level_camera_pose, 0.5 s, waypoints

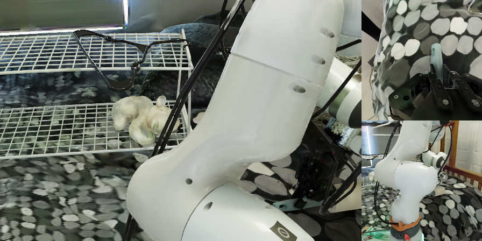R 265 708 901, -45 89 -7, -19 -1 98, 21. Camera 1081, 0 49 87, 100 0 0
R566677475455589493481499598021

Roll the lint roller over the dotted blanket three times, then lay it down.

R565674470452587490481500598000
